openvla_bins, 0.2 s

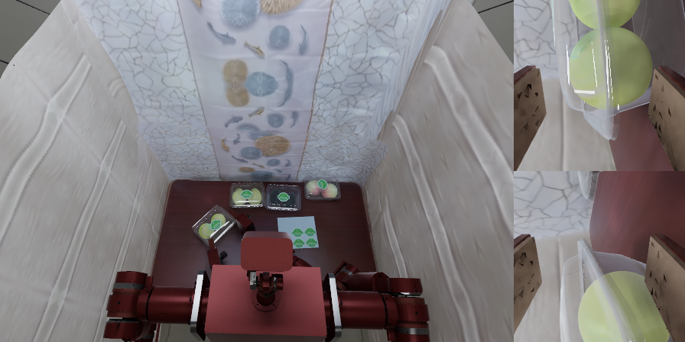R -113 211 1422, -65 -48 58, 16 66 73, 46. L -200 333 1345, -27 -67 69, 8 70 71, 44. Camera 1373, -2 -54 -84

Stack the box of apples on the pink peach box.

128 128 128 128 128 128 122 127 128 128 128 128 128 118
